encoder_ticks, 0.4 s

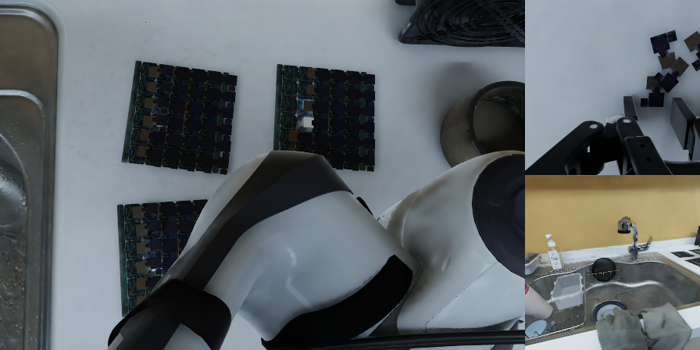R joints -16 30 -24 -105 16 133 12, 511 -393 12, 0 0 -100, 87 50 -1, 32. Camera 453 -208 699, 23 -13 -97, -3 -99 12
1865,2392,1780,853,2225,3560,2187,32

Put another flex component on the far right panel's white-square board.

1863,2393,1781,857,2226,3552,2186,2
